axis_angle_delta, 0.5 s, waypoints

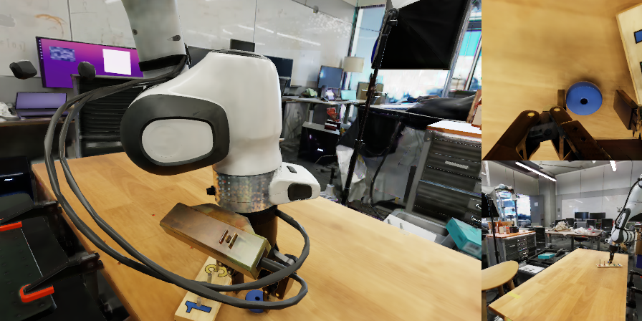R 391 -287 17, 13 -5 -99, -15 99 -7, 49. Camera 124 -507 340, 67 68 -31, 73 -68 8

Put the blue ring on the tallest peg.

position: 0.5 -0.5 -0.3; rotation: 0.04 0.32 0.95 24.1; gripper: 5.0
